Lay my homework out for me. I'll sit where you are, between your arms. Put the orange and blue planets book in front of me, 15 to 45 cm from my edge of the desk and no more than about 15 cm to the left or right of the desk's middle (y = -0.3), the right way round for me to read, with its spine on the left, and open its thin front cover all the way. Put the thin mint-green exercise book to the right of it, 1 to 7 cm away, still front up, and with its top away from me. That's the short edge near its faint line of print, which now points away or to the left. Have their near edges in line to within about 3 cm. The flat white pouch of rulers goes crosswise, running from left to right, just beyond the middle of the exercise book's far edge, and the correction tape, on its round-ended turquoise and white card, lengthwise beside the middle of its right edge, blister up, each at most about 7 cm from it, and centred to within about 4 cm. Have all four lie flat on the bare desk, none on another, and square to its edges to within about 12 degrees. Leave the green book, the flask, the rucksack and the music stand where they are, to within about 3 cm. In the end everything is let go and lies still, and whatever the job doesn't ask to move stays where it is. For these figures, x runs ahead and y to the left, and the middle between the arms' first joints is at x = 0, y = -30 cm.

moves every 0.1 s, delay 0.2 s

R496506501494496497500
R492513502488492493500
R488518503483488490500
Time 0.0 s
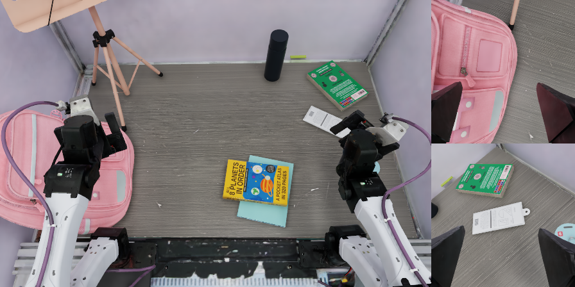C560 R599683368550518584577535447086 L421678363476552582594493532086

R485518503481485488500
R483516503481483488500
R483512502482482488500
R483508502484482488500
R483508502484481488500
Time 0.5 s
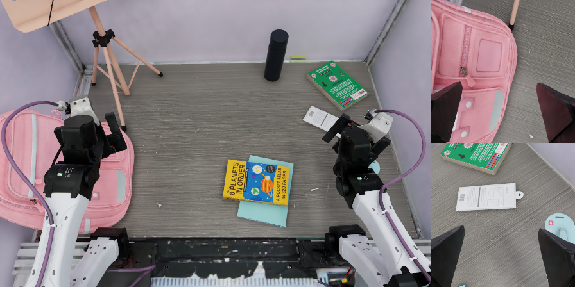C560 R595693369542533585586516451086 L421678363476552582594493532086

R483510501483481488500
R483511500483481488500
R483510499483480488500
R483510499484479489500
R484509498484479489500
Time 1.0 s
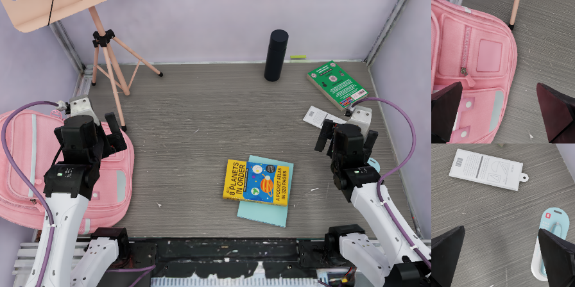C560 R589700370530548583595495469086 L421678363476552582594493532086

R484509497485479489500
R484508497485478490500
R484508496485478490500
R484508496485478491500
R483508495485477491500
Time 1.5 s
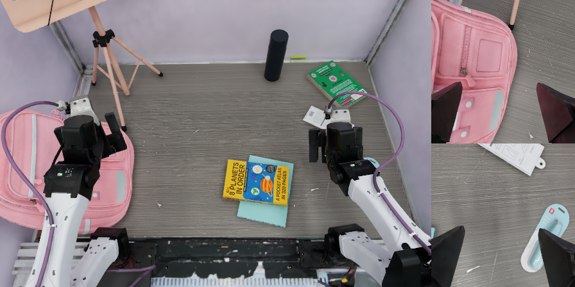C560 R583707368518563576598479494086 L421678363476552582594493532086

R483508494485476492500
R484508493485476492500
R484507493486476493500
R484507492486476493500
R484507491486475494500
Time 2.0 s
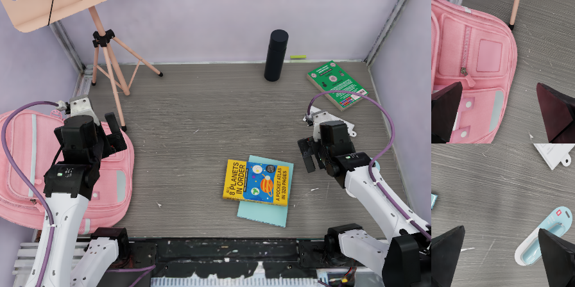C560 R577714365507576564593471523086 L421678363476552582594493532086

R484506491486475495500
R484506490486475496500
R483506489486475496500
R483506488486474497500
R483506487486474498500
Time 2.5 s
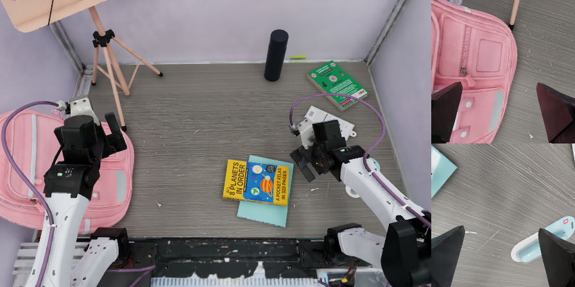C560 R571719361498587550581472552086 L421678363476552582594493532086

R483505486486474499500
R483505485486474499500
R482505484486473500500
R482505483485473501500
R481506483486473502500
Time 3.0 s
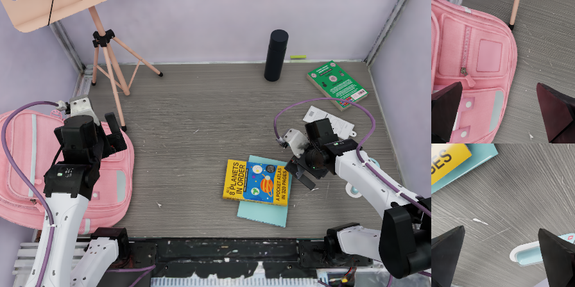C560 R566724355490594532562481576086 L421678363476552582594493532086

R479507482486473503500
R478509482488474504500
R480509483489477505500
R482508486491481505500
R485507488493485505500
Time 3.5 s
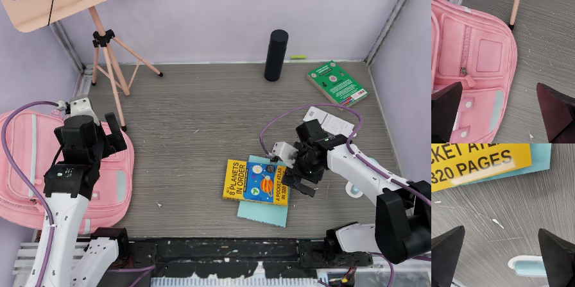C560 R560729349483598512537495593086 L421678363476552582594493532086

R487506489494488505500
R488506489495490504500
R489507489495492504500
R490509488495492504500
R491510488495493504500
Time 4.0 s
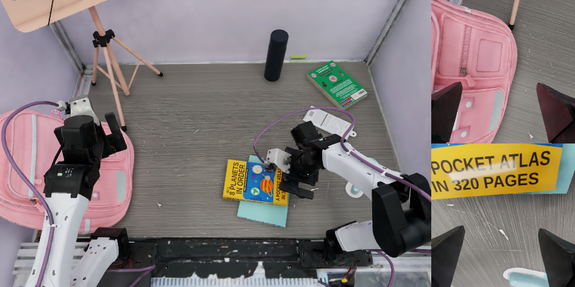C560 R556731346479598505523500597086 L421678363476552582594493532086

R492509489496494503500
R492506492497495503500
R493504493497496503500
R495503494497497503500
R496503494497498502500
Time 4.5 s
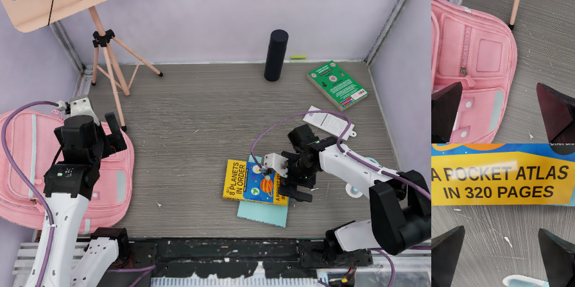C560 R554733344477597501518503598086 L421678363476552582594493532086

R496503493497498502500
R496503494497498502500
R497502494497499502500
R498502495
R499501496
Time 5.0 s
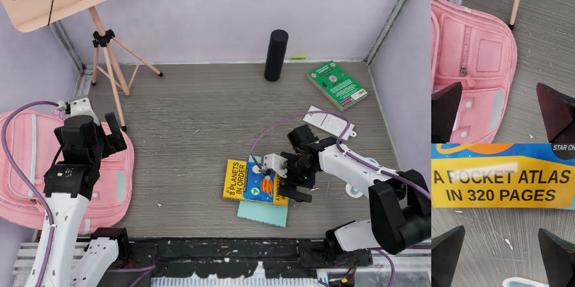C560 R553733344476597500516504599086 L421678363476552582594493532086

R500500497
hold
hold
hold
R496500500
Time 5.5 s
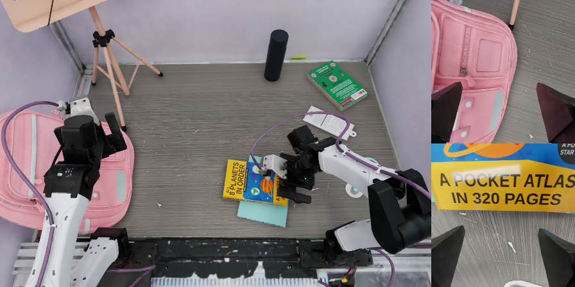C560 R553734343475597499516505599086 L421678363476552582594493532086

R491500501
R484501503
R480501505
R474498510502503500500
R469495516504504501500
R462494520505505501500
R457496520505506502500
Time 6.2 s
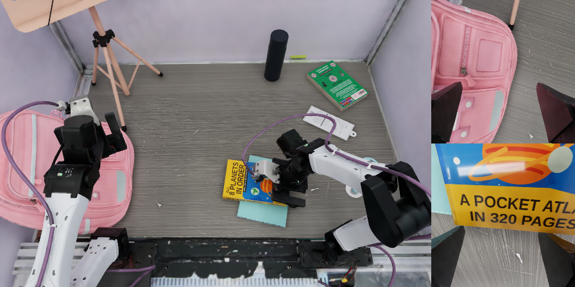C560 R547736340477597493512510599086 L421678363476552582594493532086

R455497520505506502500
R454498520505507503500
R453498521506507503500
R451498521506507504500
R449497522507507504500
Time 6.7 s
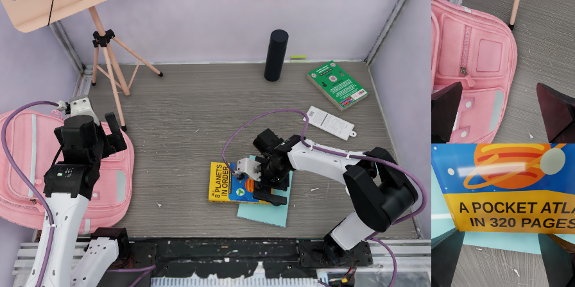C560 R534736341479597492512510599086 L421678363476552582594493532086

R448496522506507505500
R447496523506507505500
R448496522506507505500
R448496521506507505500
R449496520506507504500
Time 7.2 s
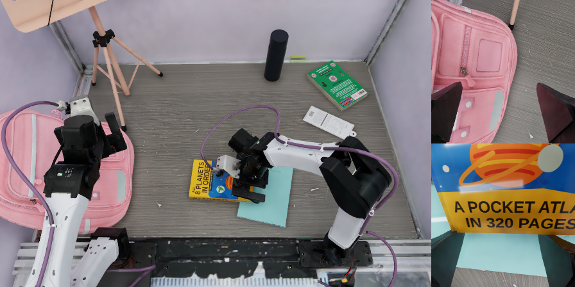C560 R519737344480598494515510598086 L421678363476552582594493532086

R449496519505508504500
R450495519505508504500
R452496518504508504500
R454495518504508503500
R461495516504507502500
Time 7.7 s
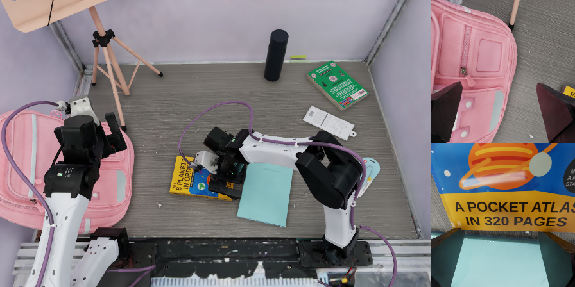C560 R503737348478597496518508598086 L421678363476552582594493532086

R467495515504507502500
R476495513504506502500
R482495512504506501500
R486496511505505501500
R489496511505504502500
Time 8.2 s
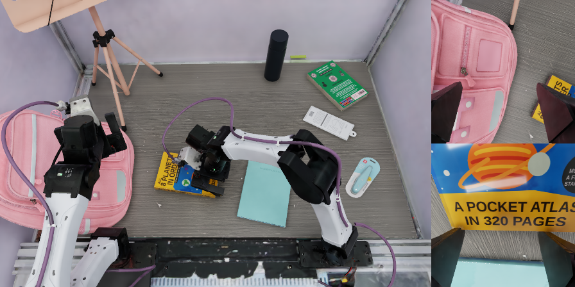C560 R492736351477597496522509597086 L421678363476552582594493532086

R497487509505504502500
R505479508505503502500
R512472497504503501460
R519466485503503500460
R519466483504503500460
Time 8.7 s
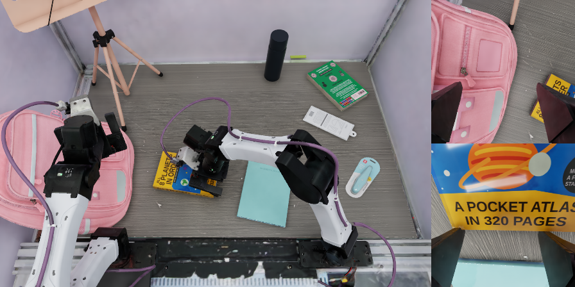C560 R492736350478597496523509597081 L421678363476552582594493532086

R519471477504503499460
R520479473503503497460
R524486469502504495470
R527488468502504495492
R528487470503504496500
